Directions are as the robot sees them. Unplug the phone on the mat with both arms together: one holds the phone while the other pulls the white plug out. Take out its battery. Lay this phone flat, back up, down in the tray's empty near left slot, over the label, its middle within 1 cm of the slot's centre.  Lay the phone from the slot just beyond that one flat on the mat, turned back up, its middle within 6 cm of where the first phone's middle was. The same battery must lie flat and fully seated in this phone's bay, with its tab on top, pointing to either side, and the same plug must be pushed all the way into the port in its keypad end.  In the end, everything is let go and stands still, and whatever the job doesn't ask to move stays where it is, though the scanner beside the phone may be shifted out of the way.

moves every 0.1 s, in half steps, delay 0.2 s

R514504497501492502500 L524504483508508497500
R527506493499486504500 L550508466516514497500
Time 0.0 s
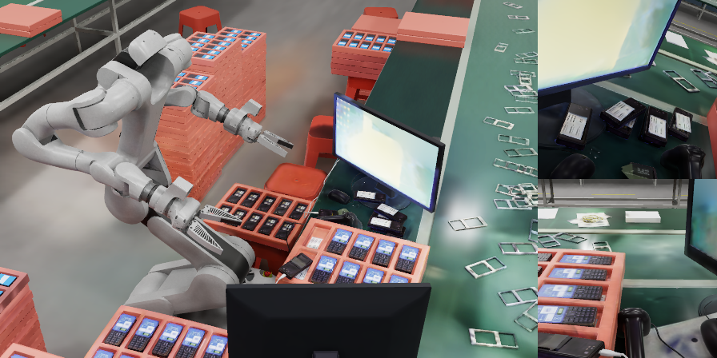C535 R477767563589534469467500406119e331728636 L519771685588537469482467407119e361730723

R539502491499482503500 L564506457518518496500e596600564
R530496496500488500500 L546498467511512494500e575564559
R530500494501488502500 L545500464513514494500
R532506493499484504500 L553506458515516495500
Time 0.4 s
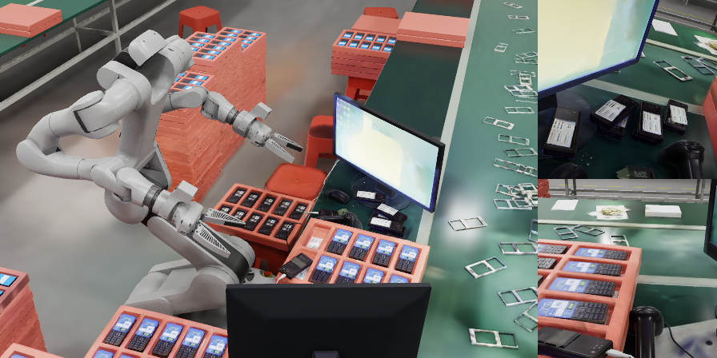C535 R481768562590537477475499403119e335738629 L527773680586539466474476407119e372742730

R539504491499482503500e535562423 L566506458520518495500
R528500495500488500500 L548500473513512495500
R533502491499486503500 L547498471513514495500
R541508490499480504500 L552506459518522498500
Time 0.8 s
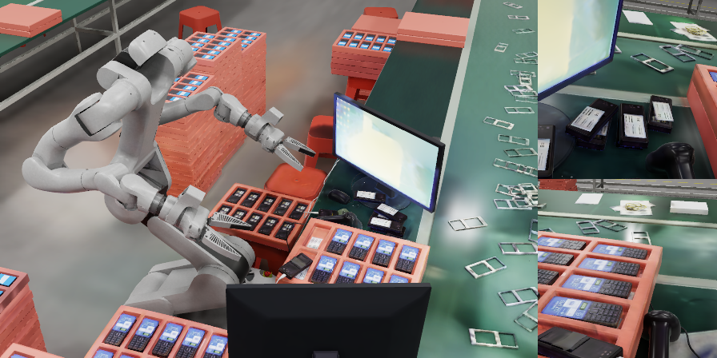C535 R487769561591539486485499401119e341749618 L536774671583540461463486408119e390754736

R538504489499482503500 L545502465516520497500
R542502488499480504500 L541498467516524497500
R550508487500476506500 L537504460519530500500
R562506483498474507500 L537500454522534501491
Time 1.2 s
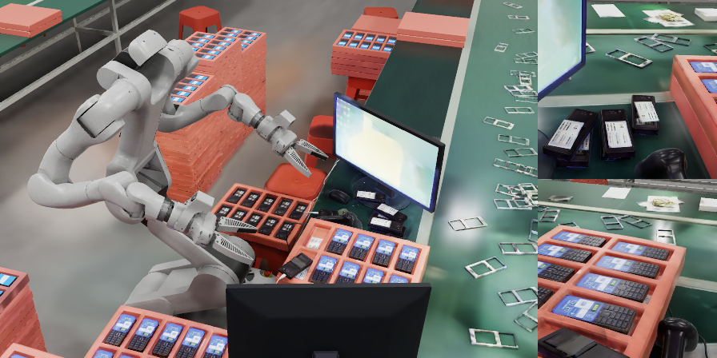C535 R493771559591541497497499400119e349757603 L544776664577544454451495413119e409759742

R566506482496472508500 L533498455521536499491
R568506487497478510500 L527496457519536500491e631454555
R569508498498482513500 L522498461518536502500
R571508510498492518500 L520498466520536504492
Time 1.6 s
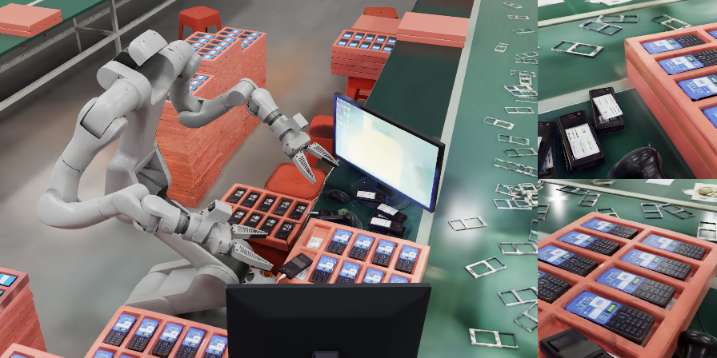C535 R504774557588547513515499401119e363761582 L549777655564551443431505427108e433757750

R574508513496500520500 L518498466518536504495
R547496507498500511500 L518494483511520501500
R532490508497510510500e571502484 L519488483510520499495
R527504524497518516500e564482457 L509496465514532504495e589420512
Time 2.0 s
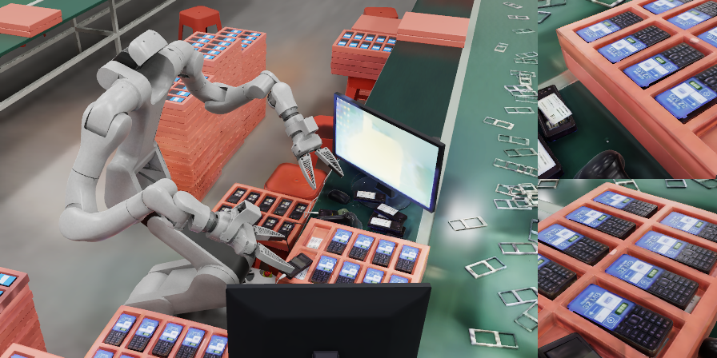C535 R517778560580557517520501402119e381761568 L551778648547560436416509447099e455745757

R531500536497520516500 L520490466516536503493e606400506
R529504524494524519500e577464440 L531482473517534500500
R524508528493530523500e592468454 L530478471516534499492
R523508530492534526500e582438419 L536472471514534497495
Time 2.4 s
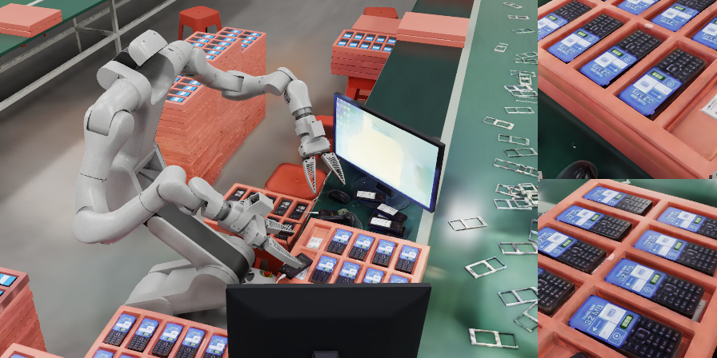C535 R522778565577562511511503401119e392759562 L550781640529569433406509468091e471731758

R522506533493538528500e562330329 L537470466514534497493
R516510522492544532500e572232285 L536470462515534499500
R498524465491554537500e593168297 L534466457513534500492
R478532410487562536500e588164339 L530466471505520496495
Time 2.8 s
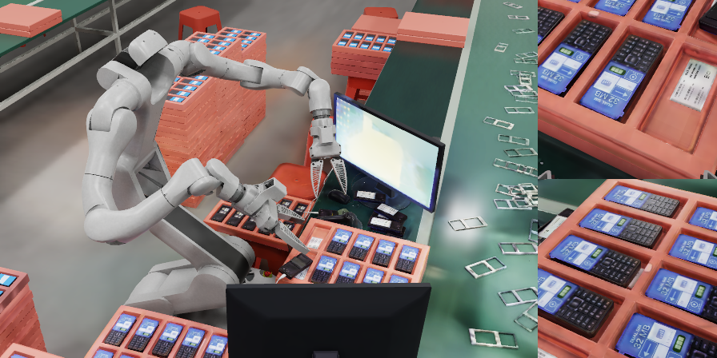C535 R530777582575566509509503400119e402751553 L551782634509577437400507494081e488718751

R465536360488566534500e558202372 L524468483498506494500
R455536319487570530500e528238397 L507490496e505478502
R455528295488570525500e502276419 L502496499e504476505
R461512300489564518500e487316439 L510490503
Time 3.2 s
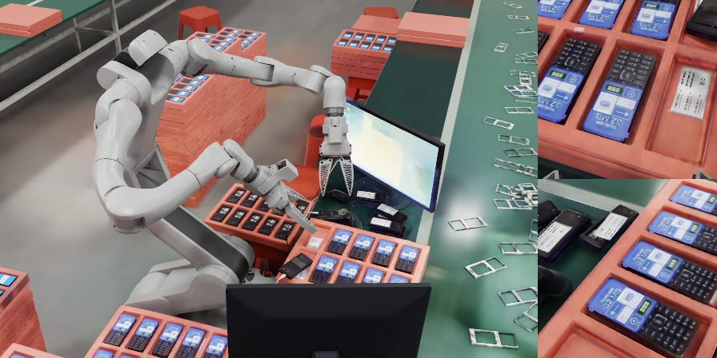C535 R534778600570571511512503401119e414730537 L554779630502580440400508507074e497711743

R474494325491554511500e481358456 L506494498
R497478380492550509500e542334479 L502500482507514502500
R525464449494540506500e601312510 L505502473512526504495
R544456487492528503500e625334531 L515484463510528503495e549440426
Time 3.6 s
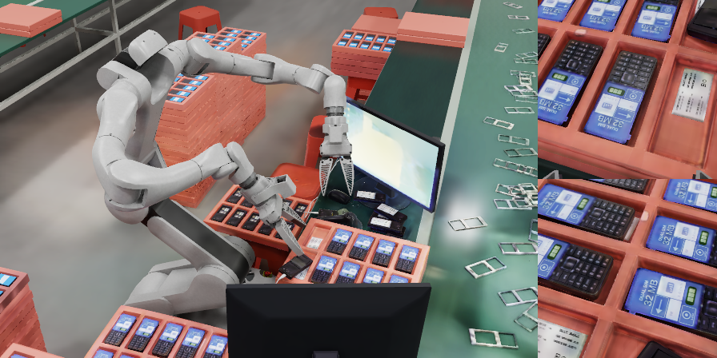C535 R526786582560580492489499401119e418707530 L555779630501580441401507508074e498708742

R554450492489522499500e610366545 L516482467506522500500e539438436
R547454503492508494500 L518474479501512497500
R521482512496504499500 L511480483502510499496
R505500509498508505500e539466527 L504496486505510502500
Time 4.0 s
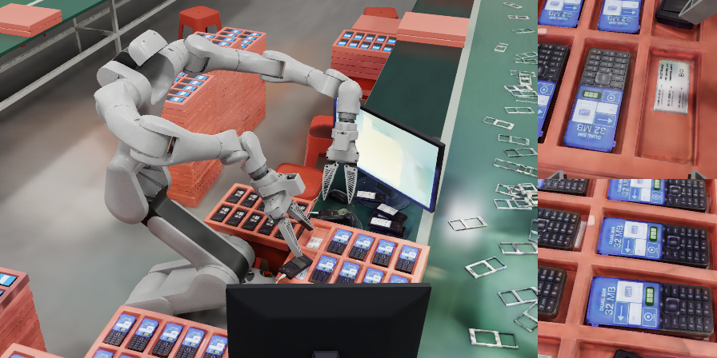C535 R530783579554582480471495404119e434683534 L555780625489584447403503525068e506700730

R510498511499508504500e540460531 L507496485504510501500e515458459
R514494510499506503500 L508494487504510501500e513454464
R511496509497504503500 L517480488501508497500
R508498510499506503500e531470529 L509486484502508499500
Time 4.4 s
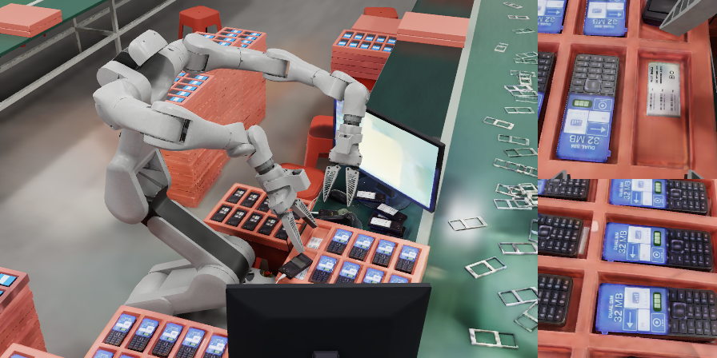C535 R532783581550583476467493406119e442677539 L555780623484586452405500532064e509696722

R503504509499506504500e530464532 L505498490503510501500
R510494505 L506498494e505470473
R507494502 L507492496e501476491
L512486498
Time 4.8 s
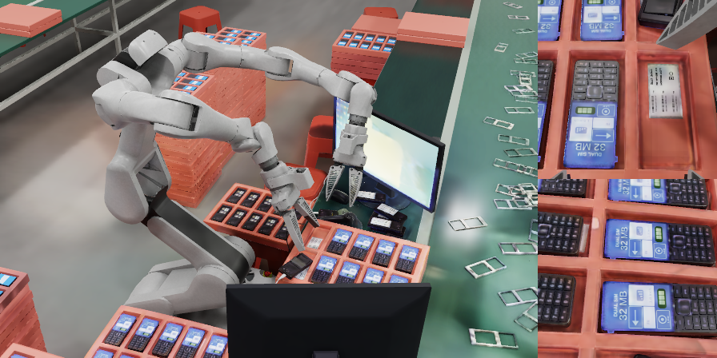C535 R533783583547584474464492407119e447673543 L556780621480587455408499539064e510692716

L506494498
L506496498
L502496499
hold
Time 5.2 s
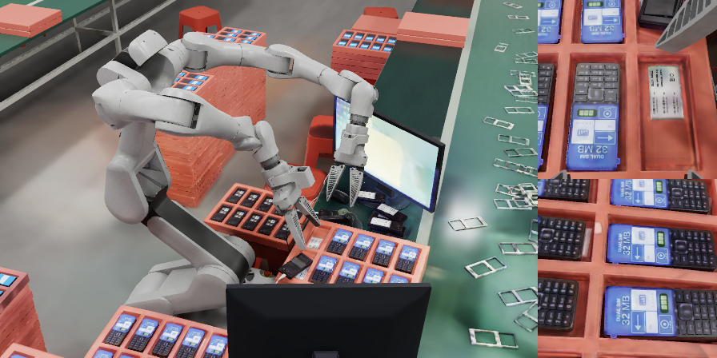C535 R533782583547584474464491407119e447672544 L557779621480587455408500539064e510689714

hold
hold
hold
R517514482
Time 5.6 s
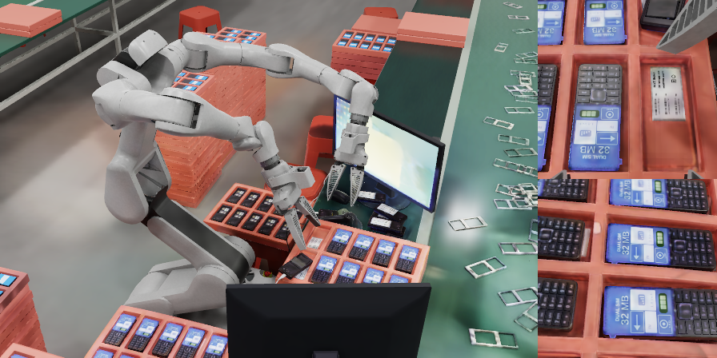C535 R533782583547584474464491407119e447672544 L557778621481587454408500539064e510689714

R533526466500502500500
R538534457498504501500
R537536460e518496517
R521526476e515480520
R523512481499500498500
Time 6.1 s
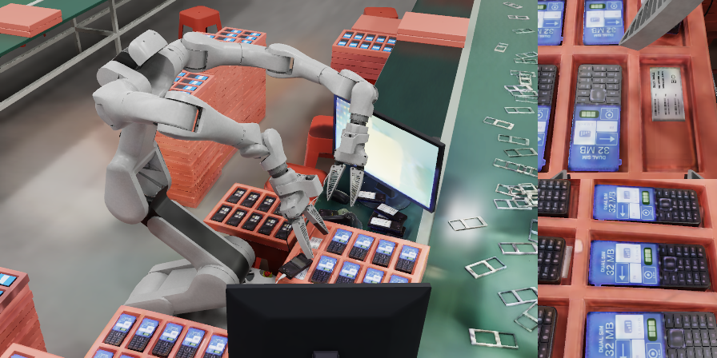C535 R540787576546584473461492408119e448674545 L557778621481587454408500539064e510689714

R526512478
R521520476
R512518485499500503500e512500511
R504520492e513500513
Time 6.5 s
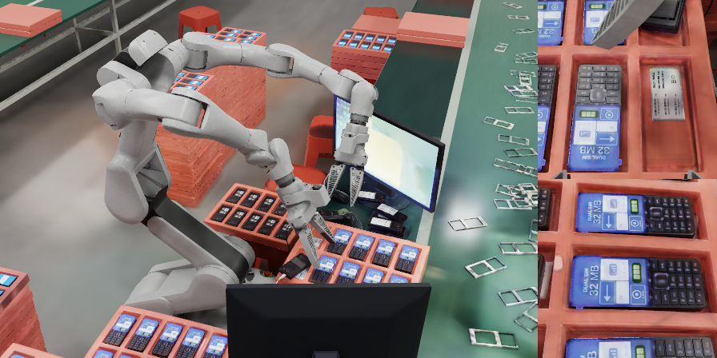C535 R544790571547584472460492409119e451673547 L557778621481587454408500539064e510689714

R504518499
R502518499
R500516500
R500512500
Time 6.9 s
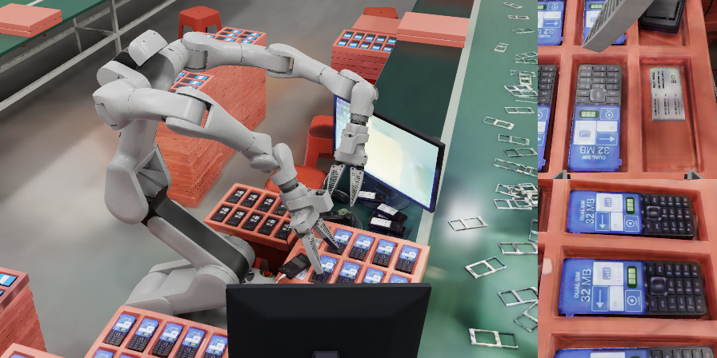C535 R546794569546584472460491409119e452673548 L557778621481587454408500539064e510689714

R500512500
R500514500
R500516500
R500514500
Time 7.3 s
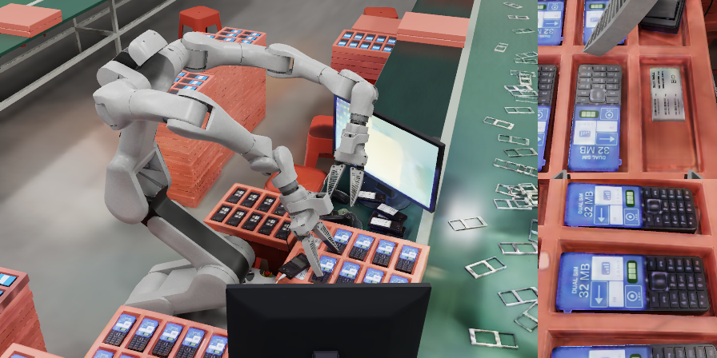C535 R546796569546584472460491409119e453675549 L557778621481587454408500539064e510689714

R500510500e506498506
R500506500e504496505
R500500500
hold
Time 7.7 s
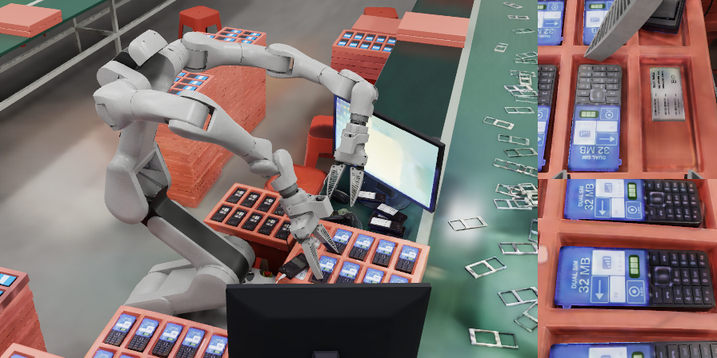C535 R546798569546584472460491409119e453675549 L557778621481587454408500539064e510689714

hold
R501504504
R503508508
R505508513
R505504520
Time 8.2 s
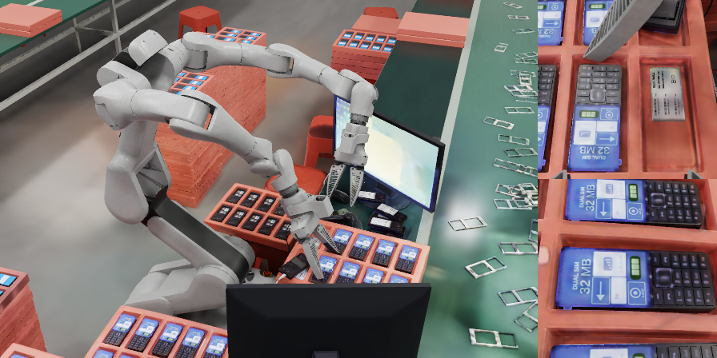C535 R546798569546584472460491409119e454675550 L557778621481587454408500539064e510689714

R504494518
R503486514
R504480511
R505476513
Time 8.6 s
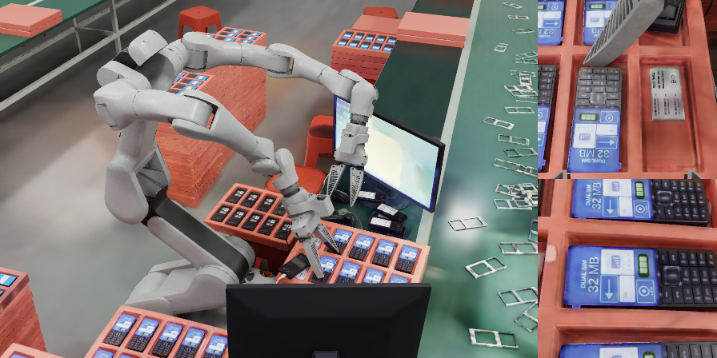C535 R547798571546584471460490409119e455676551 L557778621481587454408500539064e510689714

R503476514
R503476514
R502486512
R502494512
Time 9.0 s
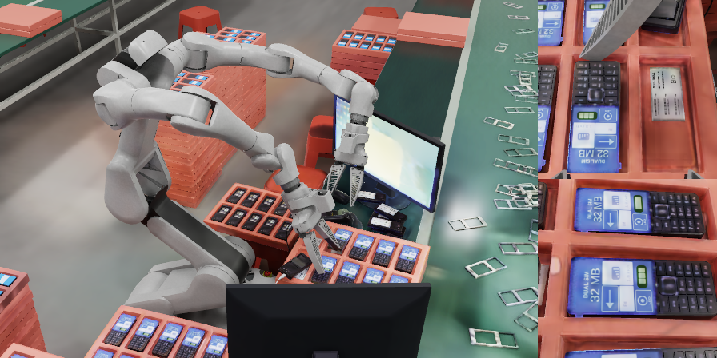C535 R547794571546584471460490409119e455674551 L557778621481587454408500539064e510689714

R499498511
R499498511
R501500508
R500500506
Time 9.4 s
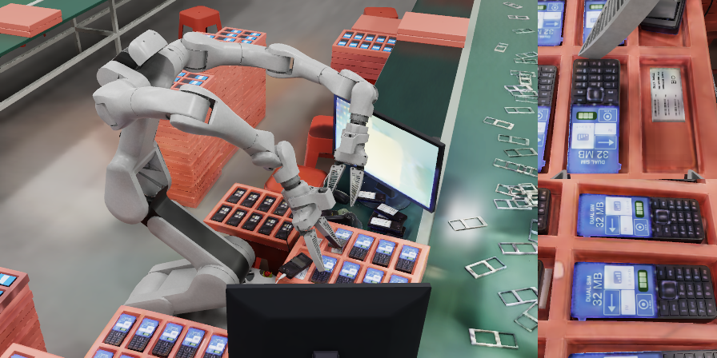C535 R547793572546584471460490409119e454673551 L557778621481587454408500539064e510689714

R500500506
R501500504
hold
hold
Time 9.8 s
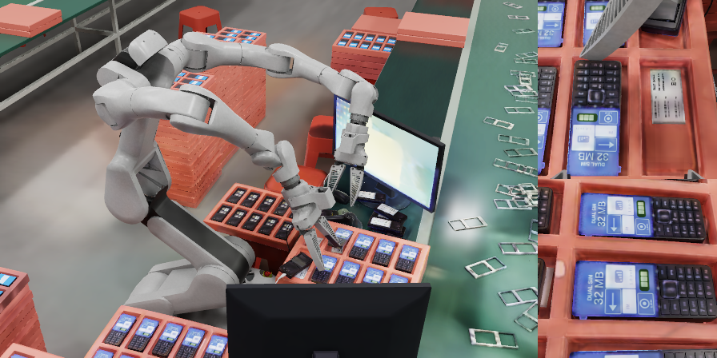C535 R547793572546584471460491409118e454673551 L557778621481587454408500539064e510689714

hold
L499514473
L499528448
L495536436502502499500
L495538436e501500422
L494538434500504500500e495498413
